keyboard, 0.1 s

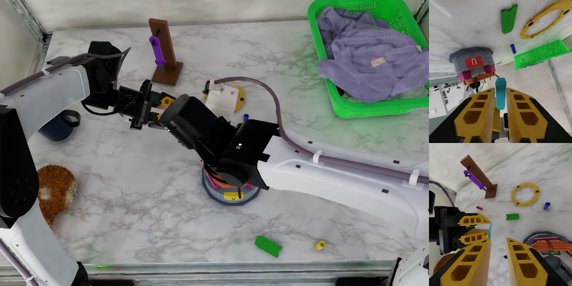R -57 537 323, -26 65 72, 90 44 -7, 21. L -106 576 360, 87 50 -4, 22 -31 92, 15. Camera 696, -4 89 45, 100 5 0

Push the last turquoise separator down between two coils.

R> a2 f2 w2 x1 L> x15
